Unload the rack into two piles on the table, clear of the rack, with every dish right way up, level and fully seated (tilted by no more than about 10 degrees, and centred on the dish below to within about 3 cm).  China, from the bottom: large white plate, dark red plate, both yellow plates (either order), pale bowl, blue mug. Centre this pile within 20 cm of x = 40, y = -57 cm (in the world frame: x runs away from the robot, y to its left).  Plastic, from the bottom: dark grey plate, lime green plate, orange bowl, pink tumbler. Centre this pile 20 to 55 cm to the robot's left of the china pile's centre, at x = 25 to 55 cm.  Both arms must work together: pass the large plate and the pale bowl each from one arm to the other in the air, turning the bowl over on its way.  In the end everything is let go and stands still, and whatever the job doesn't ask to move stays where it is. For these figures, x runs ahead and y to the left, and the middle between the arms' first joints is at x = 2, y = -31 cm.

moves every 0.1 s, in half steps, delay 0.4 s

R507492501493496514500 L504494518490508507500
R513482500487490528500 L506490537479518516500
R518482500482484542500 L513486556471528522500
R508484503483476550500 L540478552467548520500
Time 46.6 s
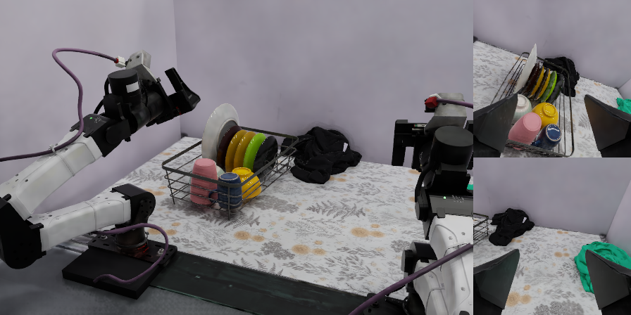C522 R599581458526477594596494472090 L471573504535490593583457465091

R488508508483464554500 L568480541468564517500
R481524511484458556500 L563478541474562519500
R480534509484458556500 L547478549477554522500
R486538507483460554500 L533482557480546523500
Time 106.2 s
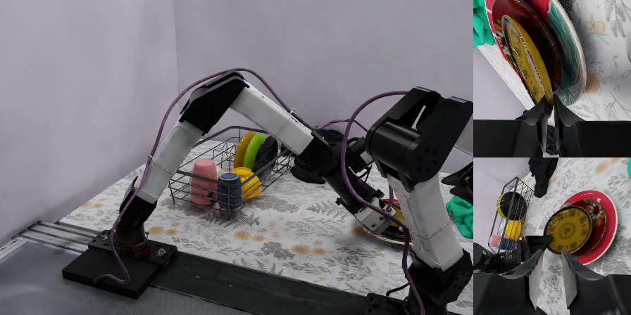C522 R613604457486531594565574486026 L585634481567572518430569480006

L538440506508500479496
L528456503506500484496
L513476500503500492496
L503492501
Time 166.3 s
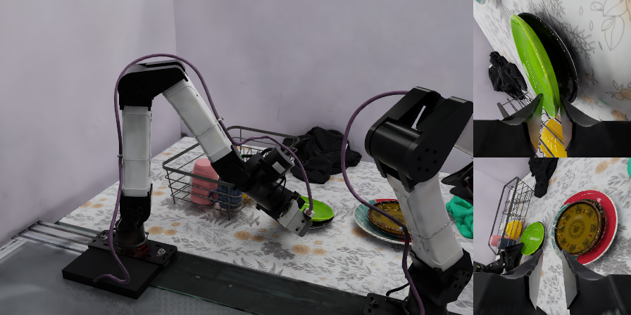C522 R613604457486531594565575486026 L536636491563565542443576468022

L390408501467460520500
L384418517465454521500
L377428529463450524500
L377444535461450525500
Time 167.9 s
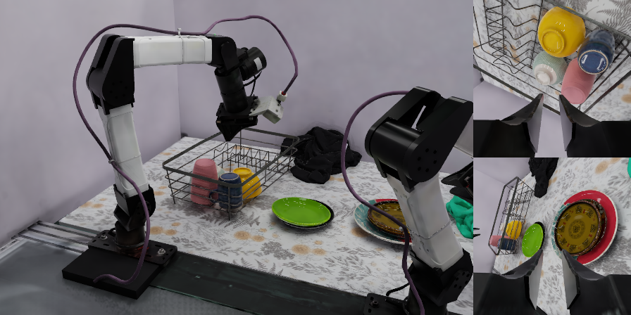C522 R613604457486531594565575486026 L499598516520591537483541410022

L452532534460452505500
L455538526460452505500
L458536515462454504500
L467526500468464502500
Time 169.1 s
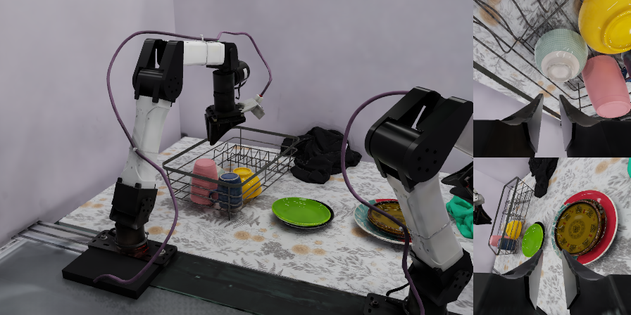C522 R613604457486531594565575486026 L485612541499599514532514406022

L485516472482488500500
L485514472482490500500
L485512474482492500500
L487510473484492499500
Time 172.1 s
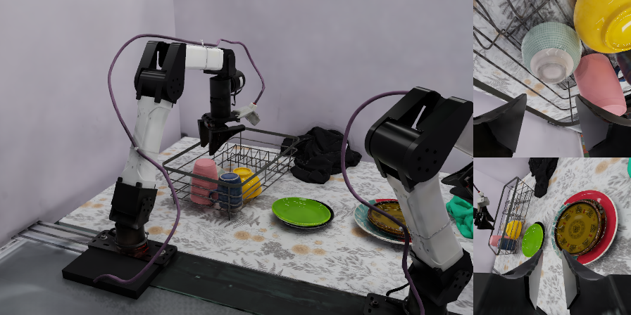C522 R613604457486531594565575486026 L483617538497600503540504409066

L505516506507502497500
L506510508507502497500
L506506508509502496500
L506508508509502496500
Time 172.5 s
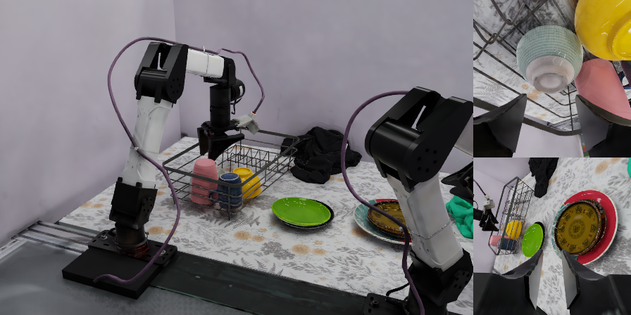C522 R613604457486531594565575486026 L482623537496600502540504408066

L505508506507502497500
L506498508507502497500
L506490508509502496500
L505490506507502497500
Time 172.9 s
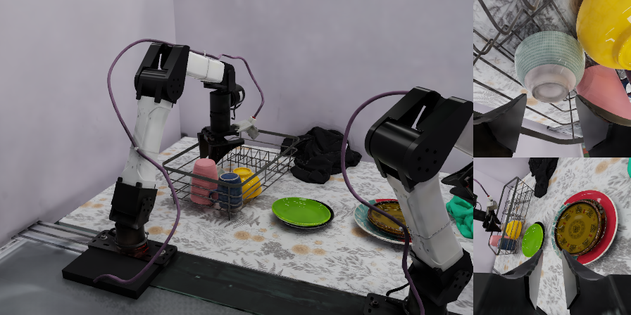C522 R613604457486531594565575486026 L482627537496600503540504409066

L504490505505502497500
L506486504505502497500
L505486502505502497500
L504486503505500497500
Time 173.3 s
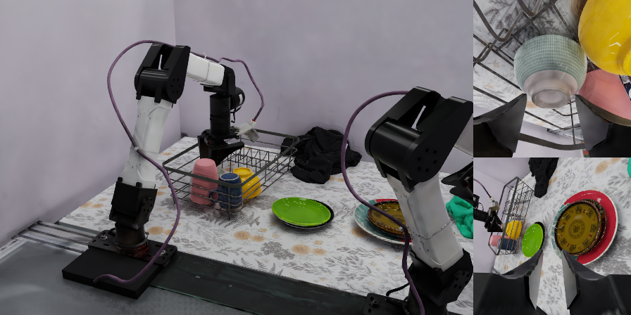C522 R613604457486531594565575486026 L482629537497600503540505409066

L504488503
L501494502
hold
hold
hold
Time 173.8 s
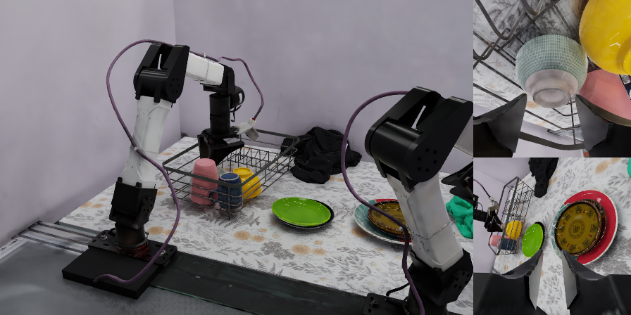C522 R613604457486531594565575486026 L482628538497600505540506409066

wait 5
R500500500500500500506 L500502500500500500460
R500500500500500500506 L500502500500500500460
R500500500500500500505 L500502500500500500460
L501502502500502500460
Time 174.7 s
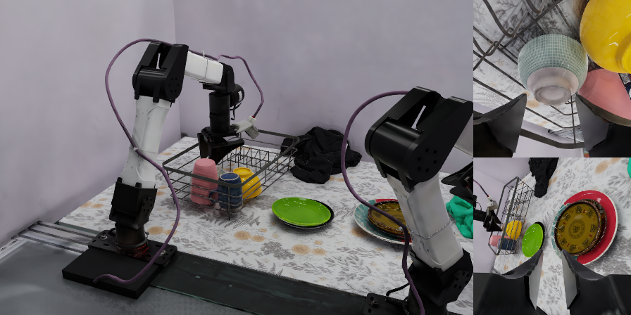C522 R613604457486531594565575486026 L482627538498600506540507409066

L500472500499502498460
L498442501501502497460
L500440500
L497416499506502489490
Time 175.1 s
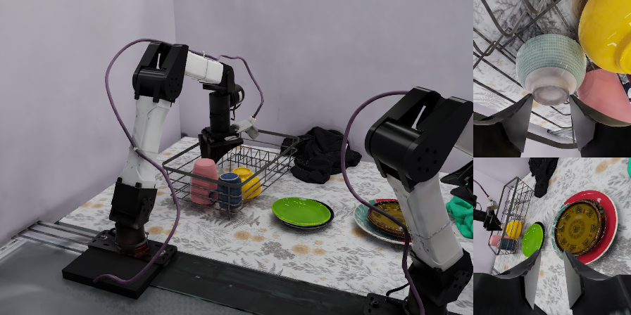C522 R613604457486531594565575486031 L482627538498600506541506409050

L488402497509502482490
L484382490511504473490
L486364489514504463490
L491388491512504468490
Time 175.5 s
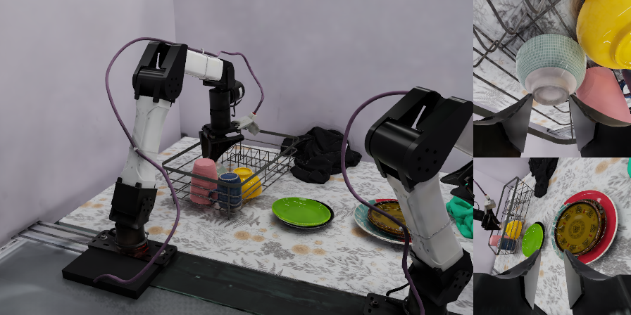C522 R613604457486531594565575486032 L483624538500600506541505409050

L509398481505508464490
L524408471498510463490
L525420473496510464490
L534408469495510460490
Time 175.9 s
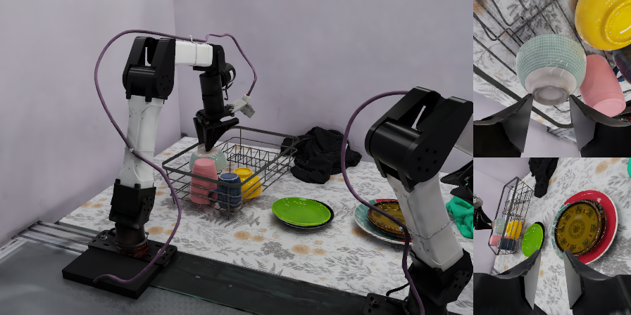C522 R613604457486531594565575486032 L481612538509599511542506410050

L544402462493510457490
L548406462494510459490
R485476511502492508500 L555414457491510458490
R471452522502486514500 L558424453488510459490
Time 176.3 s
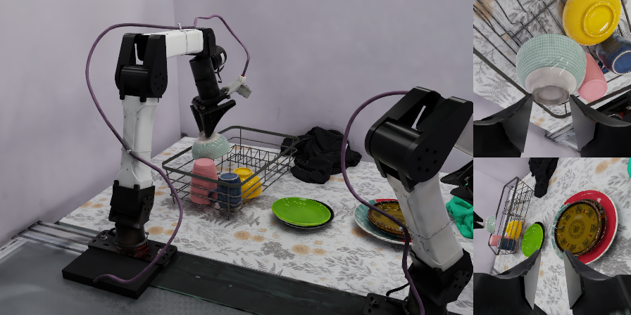C522 R613604457486531594565575486032 L482602535522597511541501409050

R456430534502478519500 L561424452487510458490
R449420542502474523500 L568428453489510457490
R443422542502474528500 L571436454487508458490
R443434540501476530500 L569442454489508461490
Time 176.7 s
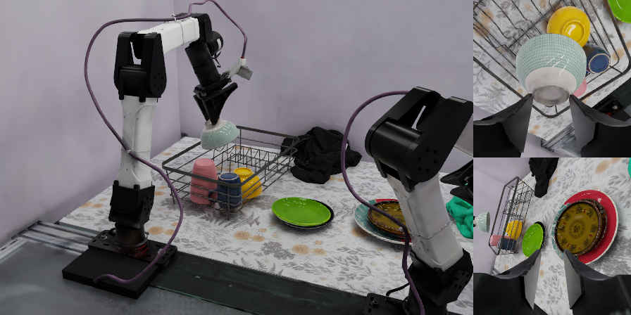C522 R613603458484530594565575486032 L487593532536593507538492408050

R440438541501478530500 L577440453489508457490
R442436547502478528500 L582438453490508454490
R456442543503482521500 L574440461493508457490
R458444546505482520500 L583442457491508453490
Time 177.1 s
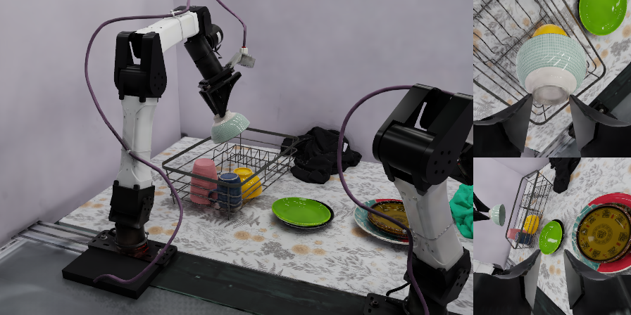C522 R605593464470528591560580495032 L494588528548588502535483408050

R457446549507482519500 L589448454491510451490
R447450556508478521500 L601454451488510446490
R441452558508478521500 L608454452489512443490
R444458559507480519500 L609454455489512439490
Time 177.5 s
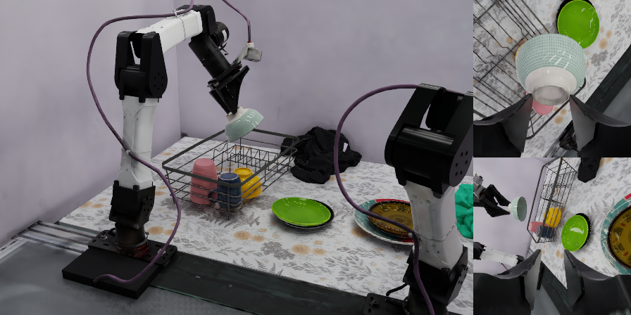C522 R596586469456524587549587500032 L502584523558581497530474408050

R444462559507482519500 L611454459491512438490
R444470559507482519500 L609458460490512436490
R445474561508484521500 L609458460491512434490
R445480561509486520500 L606460462492514431490
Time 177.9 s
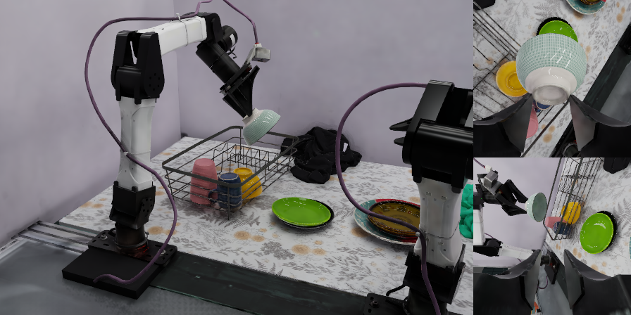C522 R588581475444519581539592506032 L511585518568573491525465410050

R447484556509488520500 L599458467495514432490
R462484542510494513500 L580446478499514441490
R471486533510498511500 L569442483502514442490
R479486525511500508500 L559440484503516446490
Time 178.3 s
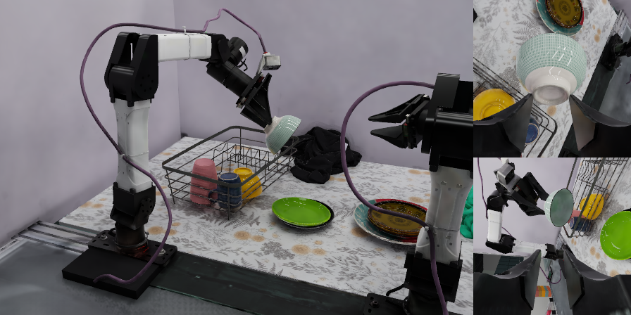C522 R576578484430511571526596510032 L525590510581557485517453413050

R479490525508500507500 L550448479505516449490
R481494525505500506500 L543448478506518455490
R486494522505504506500 L535446481507516459490
R488492521506506504500 L526446485508516465490
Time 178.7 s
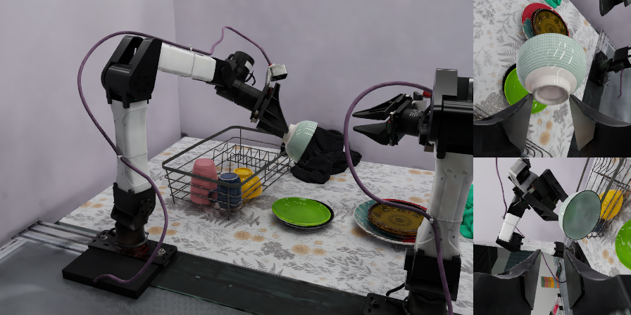C522 R569578488424505565517598513032 L535594507590541482508446416050

R490490520508506503500 L521452488509514472490
R487492519507506501500 L515456489508514479490
R488492521505506502500 L514464487507514481490
R488492521505508502500 L512470488506512484490
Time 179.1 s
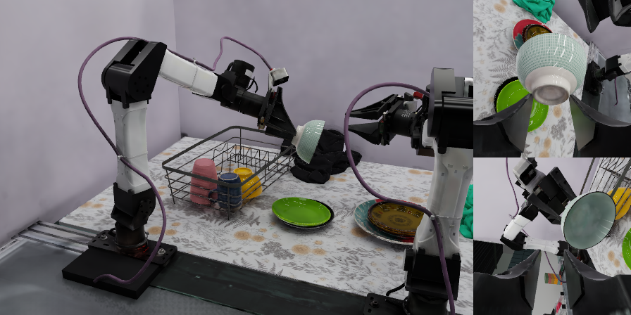C522 R565578490421502562514598514032 L540594506594528481500443418050

R493492519505508502500 L510474489507512486490
R500490518504508500500 L508476489506512489490
R506492517504510500500 L508476489506512489490
R506492517504510500500 L508476489506512489490
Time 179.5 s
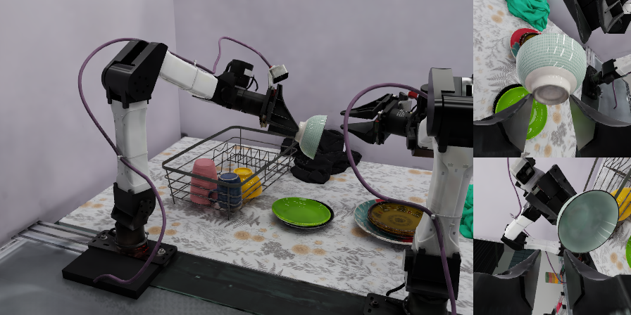C522 R563578491420501560512598514032 L542592506595523480496444417050

R505492515504508500500 L507476490506512489490
R505492515504508500500 L507478490506510489490
R504492514504506500500 L505480496505508491490
R502492510504504500500 L504484498504504494490
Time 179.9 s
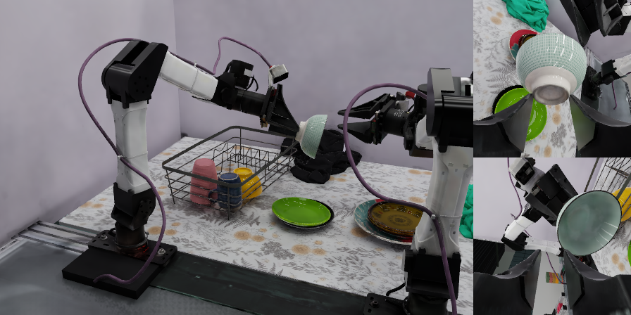C522 R562578491420501561512598514032 L542592505595522480495444417050

R501492506 L503490501
R501494502 L502494504
R500496500 L502494504
L502496504
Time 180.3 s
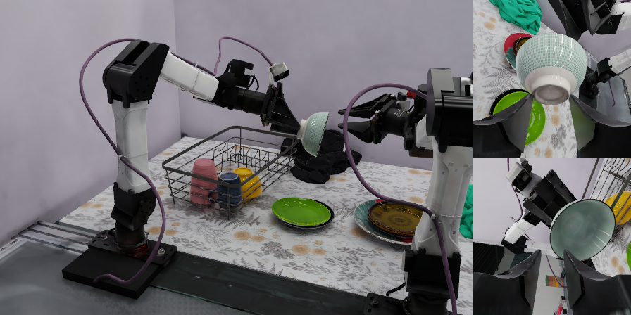C522 R562578493422501563512598514032 L543590504595519475489446417050

L502496504
L502496504
L502498504
hold
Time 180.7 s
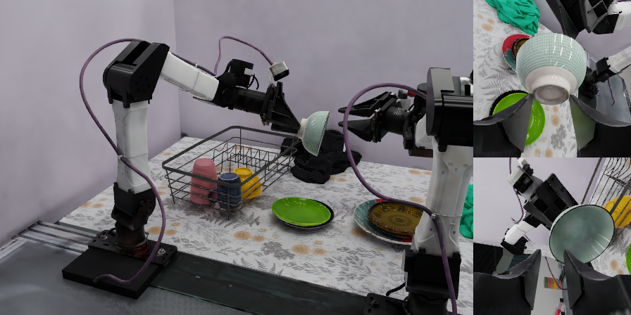C522 R562577493423499564513598516032 L543590504595518475488446417050

hold
hold
hold
R482498504500502500500
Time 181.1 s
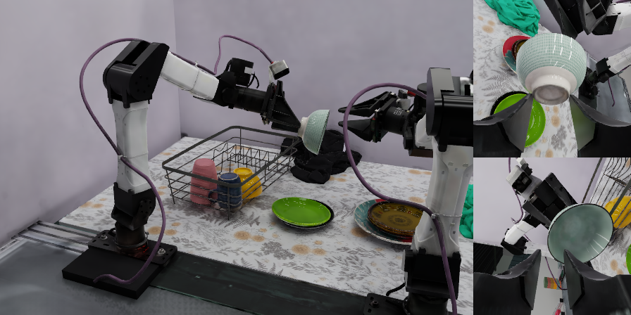C522 R562577493423499564513598516032 L543589504595518475488447416050

R469494510
R461492511499504498500
R475494512497506499500
R484496512497508499500
R487496510499510498500
R485494509501508497500
R484492508502508495500
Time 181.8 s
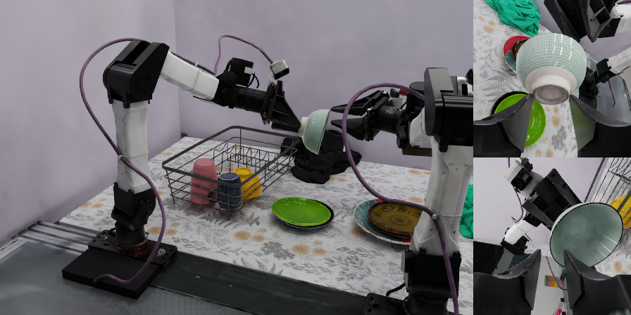C522 R557576494422499562512598516032 L543589504595518475488447416050

R486488507503506496500
R486488507503508496500
R486488504503506496500
R492490502503506496500
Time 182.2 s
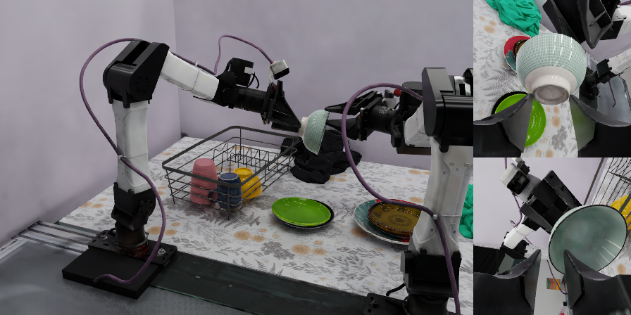C522 R554577496423500564512598514032 L543589504595518476488447416050

R497488499505504496500
R501488497505504496500
R501488497505504496500
R500488496505504496500
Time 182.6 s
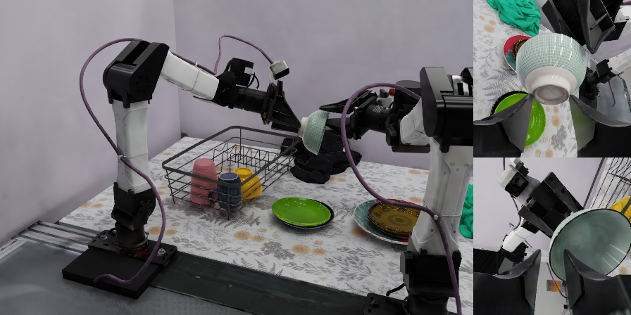C522 R552577497424501564512598513032 L543589504595518476489446416050

R500488496505504496500
R499488494505502497500
R500492496
hold
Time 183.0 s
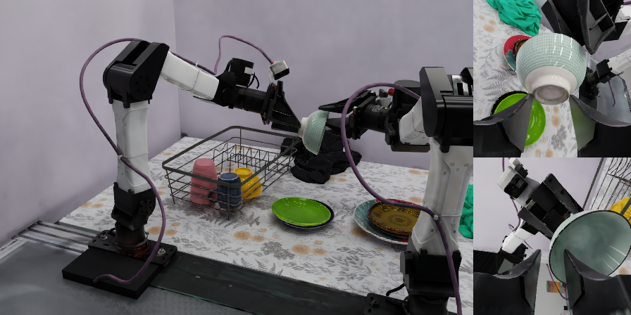C522 R552577498424501565512598512032 L543589504595518476489446416050

hold
hold
hold
R501506502500500500468
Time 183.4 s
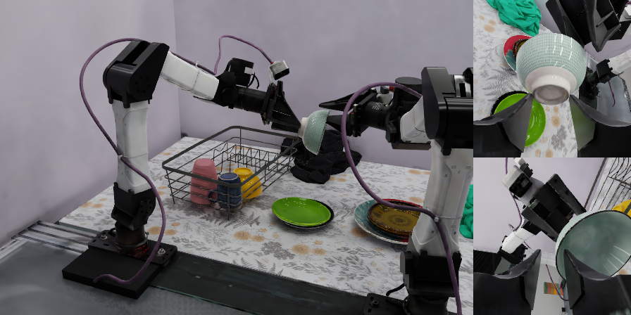C522 R552575497425501566514598515032 L543589504595518476489446416050

R501508502500500500468
R501508502500500500480
L498506501
L498506501
L498506501
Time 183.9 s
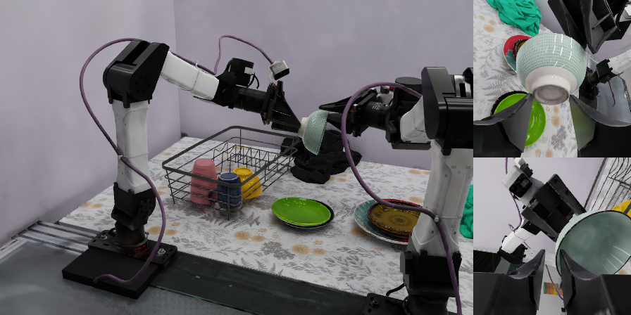C522 R552575497425501566514598515012 L543589504595518475488446416050

L500506500
L500504500
L498506501
L498504501
L499504498
L499504498
L499504498
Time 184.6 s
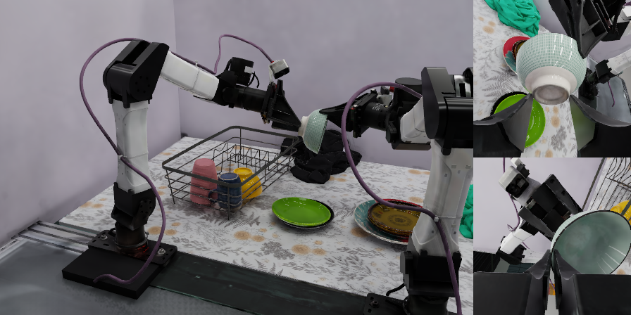C522 R552576497425501566515598515004 L543588504595518475488447416050

hold
hold
hold
hold
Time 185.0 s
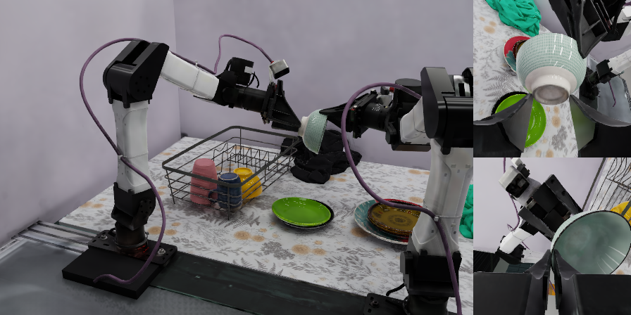C522 R552576497425501566515598516004 L543589504595518476488447416050

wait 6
L500500500502500499524
L500500500502500499524
L477500507503500505523
L455498517504500509500
L439500524508500521500
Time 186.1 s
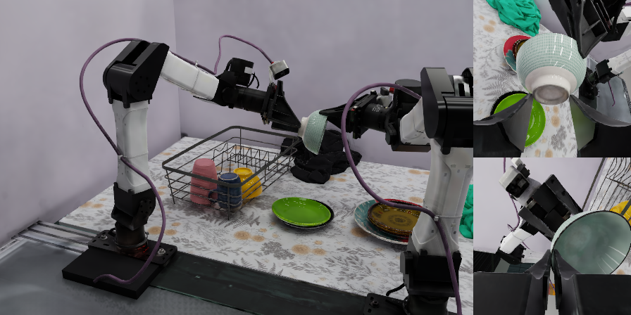C522 R552576497425501566514598515004 L543589504595518475489446416050

L431496528512500530500
R521506492498500492497 L435494526515502537500
R542514487495500485497 L435508517515502546500
R555524481491500471497 L435532517511500557500
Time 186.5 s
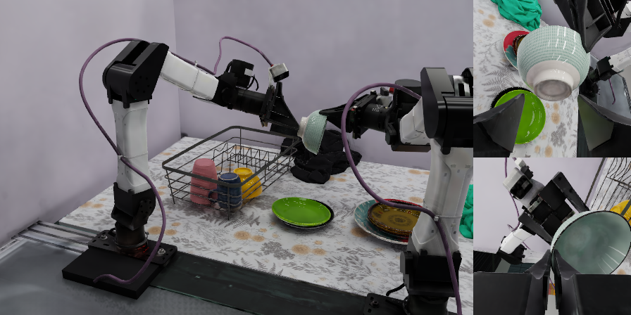C522 R552576497425501566514598515004 L541591505595522476491445417072

R560522477492500460497 L432550521507498563500
R551514472494496450497 L430558524506496565500
R540518468492492444497 L427556523506496565500
R538532463486492442497 L427550523510496564500
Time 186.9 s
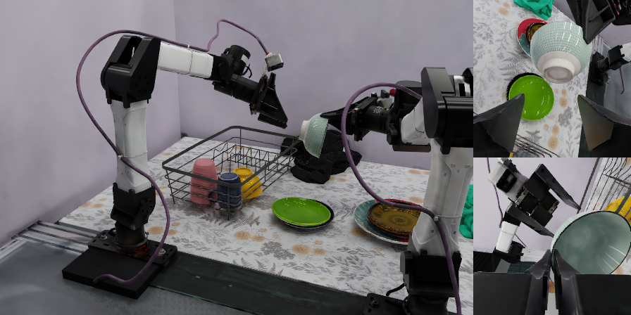C522 R554579497425505566516598511004 L534588510591536479498453412072

R540548457480492443497 L428544525512498563500
R541556456477494442497 L431544523512498563500
R544558457477496440497 L434542524512498563500
R545558459478496439497 L438544523509498562500
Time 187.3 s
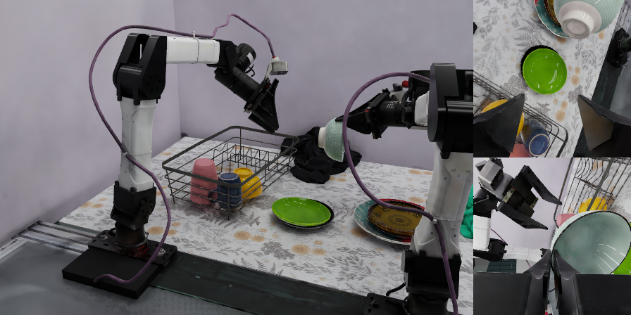C522 R562581496429523567537593507004 L527594514577561483511460409072

R548564460477496440497 L440542519511498561500
R547566463475496441497 L442542518511498561500
R547564465475496441497 L440540519512498563500
R544558466477494440497 L443538520513498560500
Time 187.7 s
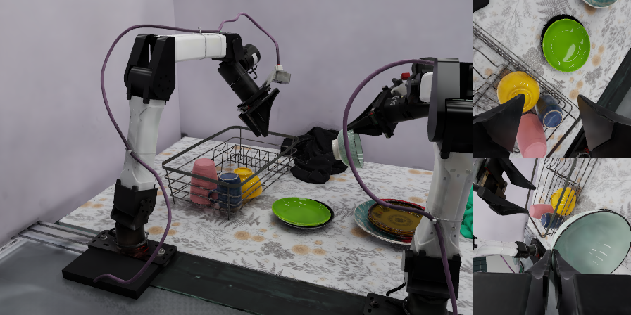C522 R567586493438546564560580502004 L520599519558581490523471407072

R541554465477494440497 L445538519513498560500
R542552467478494439497 L447538514510498555500
R546552470478496439497 L453534513510496550500
R546552472477496438497 L460532510506496537500
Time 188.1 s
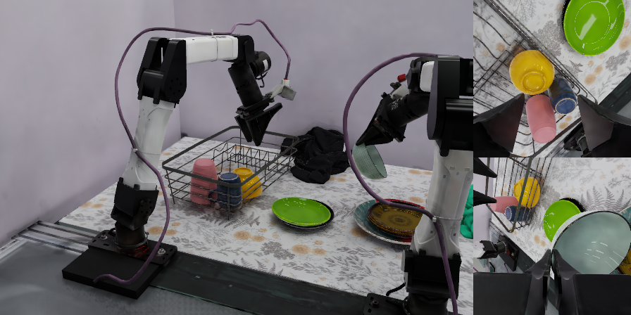C522 R574595490454567558579560494004 L515606523534594495530484406072

R547550474477496438497 L468532508504494527500
R548550475477498438497 L475520503501496517500
R550548474477498438497 L477514498498496514500
R550548474478500439497 L483508497498496510500
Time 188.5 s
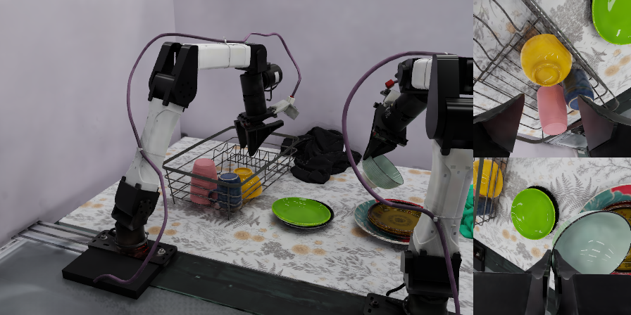C522 R578603486473582551593536491004 L510613525512599501531498405072

R549548473478500444497 L488504497497496508500
R546546472480500452497 L489504496496498506500
R543540473481500460497 L489504496496498506500
R536534479485500467497 L491504495496498506500
